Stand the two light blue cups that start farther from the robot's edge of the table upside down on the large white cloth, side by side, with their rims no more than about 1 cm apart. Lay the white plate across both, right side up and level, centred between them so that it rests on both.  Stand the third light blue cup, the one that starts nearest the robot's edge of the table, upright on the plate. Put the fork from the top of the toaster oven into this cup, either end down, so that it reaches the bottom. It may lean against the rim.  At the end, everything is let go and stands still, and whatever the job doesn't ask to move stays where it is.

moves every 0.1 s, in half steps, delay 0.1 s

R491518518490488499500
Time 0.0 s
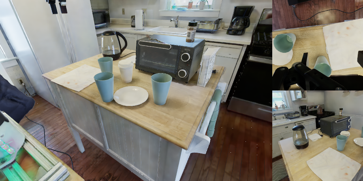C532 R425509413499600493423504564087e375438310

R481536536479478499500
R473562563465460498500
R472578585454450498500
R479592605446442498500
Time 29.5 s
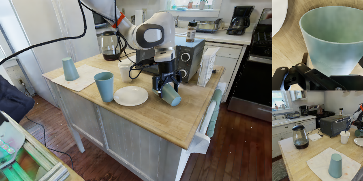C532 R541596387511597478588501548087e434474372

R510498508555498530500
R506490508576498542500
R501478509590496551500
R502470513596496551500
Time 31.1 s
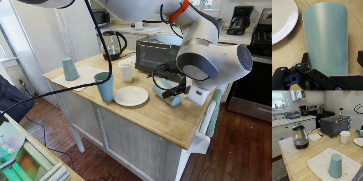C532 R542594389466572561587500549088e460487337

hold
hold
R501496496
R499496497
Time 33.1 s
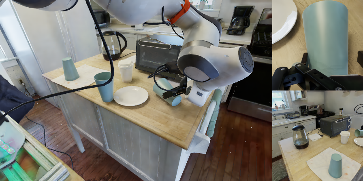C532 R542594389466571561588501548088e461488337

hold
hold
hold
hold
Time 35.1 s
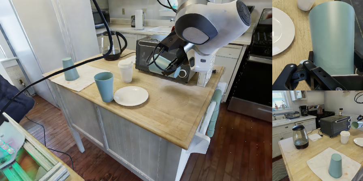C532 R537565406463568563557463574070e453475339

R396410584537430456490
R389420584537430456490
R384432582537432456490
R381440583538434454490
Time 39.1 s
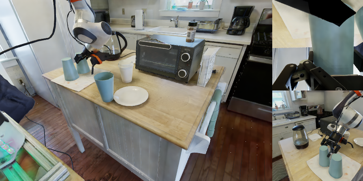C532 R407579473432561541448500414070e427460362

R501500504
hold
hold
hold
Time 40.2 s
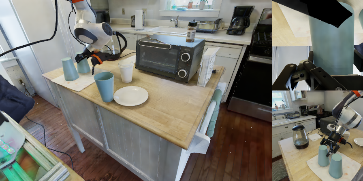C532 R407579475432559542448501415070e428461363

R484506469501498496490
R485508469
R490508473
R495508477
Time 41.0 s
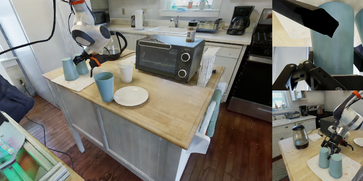C532 R405581472432559543448503414070e428460362

R501508485499500497514
R502508488499500497511
R503506491499500497511
R505506493499500497506
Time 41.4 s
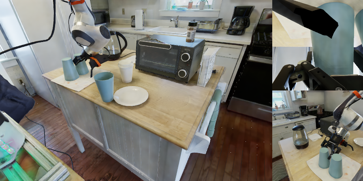C532 R405581472432559543448503414078e428460362

R514494486
R524484479
R539464467
R550444456
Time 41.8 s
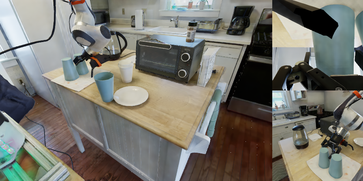C532 R407581472433559544447503415081e428460361

R558418438
R564402423496496499500
R575394402494496498500
R583392385491496497500
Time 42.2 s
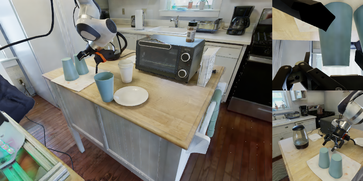C532 R417570469432557547447506416081e427455355

R598408367488498498500
R606422357488498498500
R613446351482506504460
R616464348477512511460
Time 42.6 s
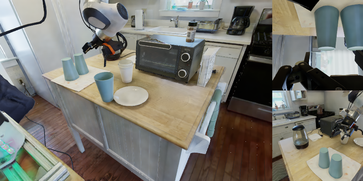C532 R434556454433558547447506416079e421448345

R615484350465522520460
R616494353458530528460
R618502360451538536468
R620508367447542541477
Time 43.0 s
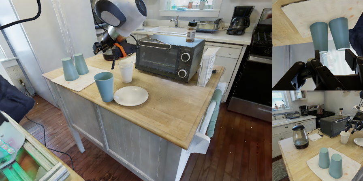C532 R454554433434558548436490424045e422446338

R624518372445546546487
R625530375445546548500
R627540377444548550500
R628548378444548550500
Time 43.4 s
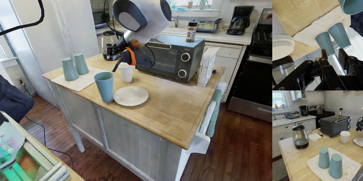C532 R473557413435558550424460448028e429450334

R628554380444548550500
R627560382444546550500
R624570385444546550500
R623578387444546550500
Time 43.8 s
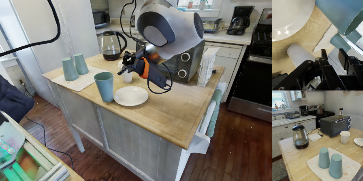C532 R493565396437556554426434483028e441459330

R617588393444546550500
R608596399446544549500
R590594415450538544500
R575590427456532540500
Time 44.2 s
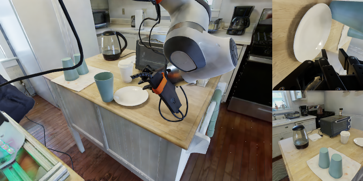C532 R510578380439556556443420518028e453472327

R547560453468518529500
R525530471478508520500
R510508483485500512500
R503494486488498509500
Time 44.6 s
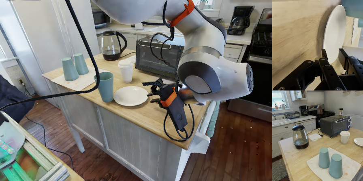C532 R517588375440555558455417533028e460483326

R499492485488498509500
R495494485488496509500
R496498488492498506500
R496504492494498504500
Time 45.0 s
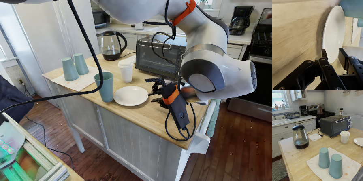C532 R518586374438555556457417535028e461485326

R498506495
R499504497
hold
hold
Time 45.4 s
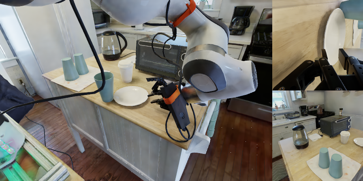C532 R518587373437556554458417537028e461485326

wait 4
R494508504
R488516509
R482530515
R476540521
R472546526
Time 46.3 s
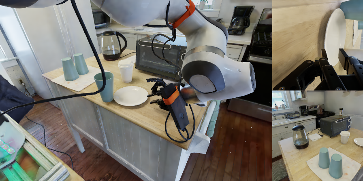C532 R517588374436555553459417537028e461486327

R471548528
R470540532502502494500
R469532533505502493500
R468518535505504493500
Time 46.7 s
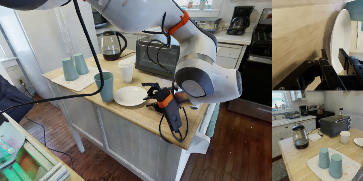C532 R512595377435555552460417538028e461487329

R468508535505504493500
R468506531505504493500
R466506528505504493500
R473506522505504493500
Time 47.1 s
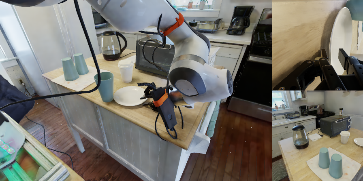C532 R509596380435555552459417537027e461485331

R479506516505504493500
R485506512503504492500
R488506510503504492500
R488504510502504494472
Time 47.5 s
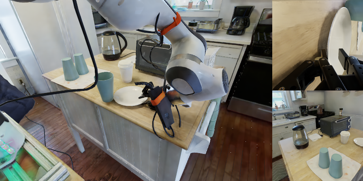C532 R508596382435555552459417537028e460484331

R488502509504504495472
R488500509504504495475
R490494505503502499484
R490488503503502499493
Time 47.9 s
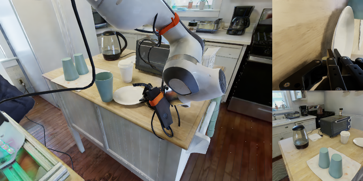C532 R507597382437556553458417537005e459483331

R492488504503502499495
R493480502505502504495
R493472502510502508495
R495448509512502513495
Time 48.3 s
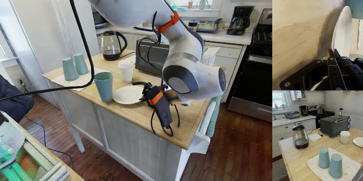C532 R507596383437556553458417537004e459482331

R502426513515502516496
R511396529515502516496
R520370545514502515496
R523344568508504513496
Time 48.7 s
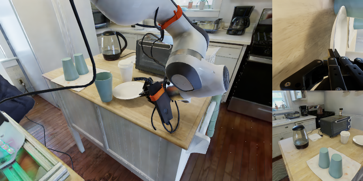C532 R508588386435550557461414532003e458481330

R522330582505504510496
R510326597501502509496
R497330603502502507496
R477344611499502508496
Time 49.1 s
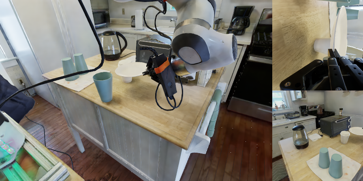C532 R511565398435547559463412530003e455476332

R463354614499502508496
R441370617499502508496
R428380619499502508496
R407400618499504508496
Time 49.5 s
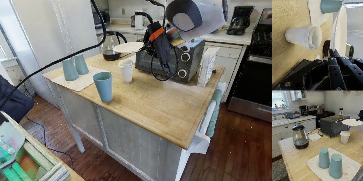C532 R507544418434546560464411529003e449468337

R394416619498506506496
R377436613498506506496
R364450608498506506496
R351470595496508505496
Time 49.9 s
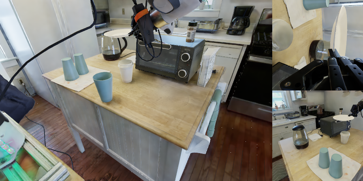C532 R492532438434545560465411528003e440460341

R344484586497508503496
R337500571497508503496
R330510560497508503496
R328526541497508503496
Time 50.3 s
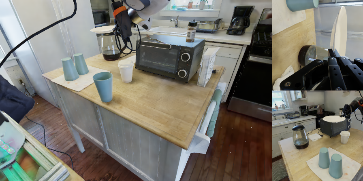C532 R469530454434544560466410529003e429452345

R327538525497506501496
R330554501
R333562485
R347572460
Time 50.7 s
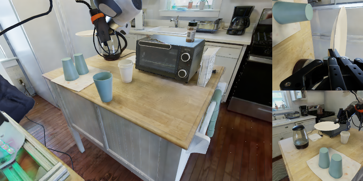C532 R443537461433544560468410530003e418446345

R358576441
R386574434
R408570431
R440558447
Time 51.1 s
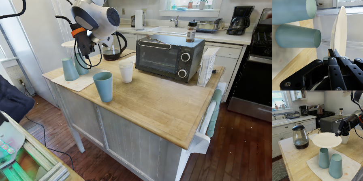C532 R422551454434544560468410531003e410443344

R464548464
R483534483
R492524497
R497512508
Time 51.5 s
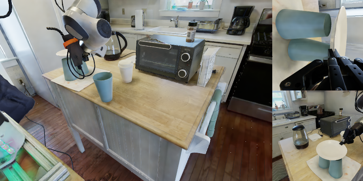C532 R416560447435546560467411532003e408442344

R498506512
R499500515
R499498515
R499496515
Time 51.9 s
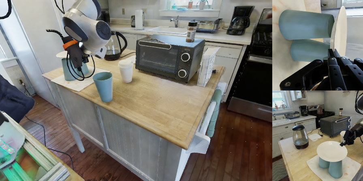C532 R416561446435546561467411532003e409442344

R499496515
R500498513
R500498511
R502498507
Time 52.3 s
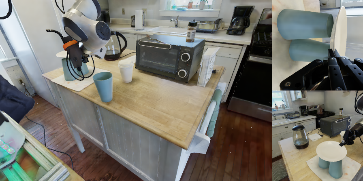C532 R415561447435545561467411531003e409443344

R502498505
hold
hold
hold
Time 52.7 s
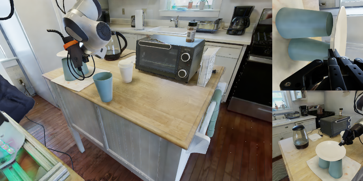C532 R416561448435545562468410531003e410443345

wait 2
R498502499
R498506499499500502496
R497512501501500504496
R495516502
R496520505500500506496
R496520505
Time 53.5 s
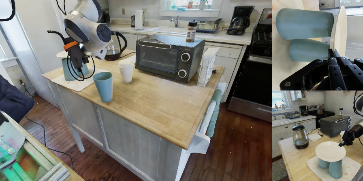C532 R415562448434544562469410531003e411444345

R497518508
R497514508501500504496
R498510506
R499508502
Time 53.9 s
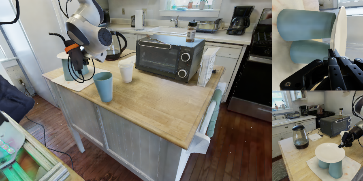C532 R415564449434542562471409531003e413445347

R498508499500500500526
R499506497500500500526
R499506496500500500525
R500506494500500500516
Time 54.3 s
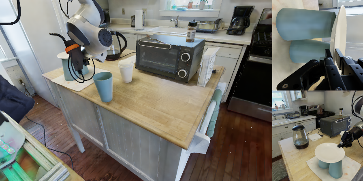C532 R415565450434542562471409531018e414445347

R509498486500500500507
R518492479
R532480465498500499500
R542470453496500499500
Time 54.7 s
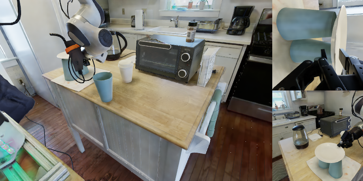C532 R416565449434542562472409531029e414445347

R557458431489506496500
R566448415479512493500
R573440390464524487500
R574436369451532483500
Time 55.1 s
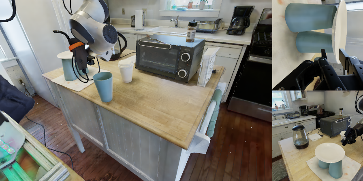C532 R426562443438546564471411535029e411443343

R575442349442540477508
R578450335435546473508
R577464326432550469506
R578476322432552469500
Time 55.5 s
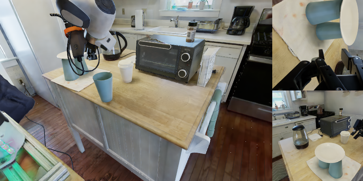C532 R440554426454567558471427562037e394437333

R578490322432554469500
R578502322435554468500
R576516330437554469500
R573524337438552471500
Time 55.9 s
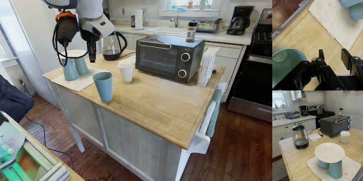C532 R454553402478589541481455587037e377437326

R563530359446546474500
R555530377451540476500
R535522415467528484500
R518512445480518491500
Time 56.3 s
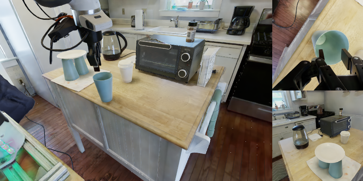C532 R464557384495598519496481598037e371438327

R506504464487510493500
R503500473491506495500
R501500475491506495500
R501500475493506495500
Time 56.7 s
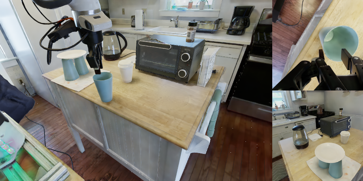C532 R465558382497599515500485599037e370438328

R499500478495504496500
R499500485
R499500491
hold
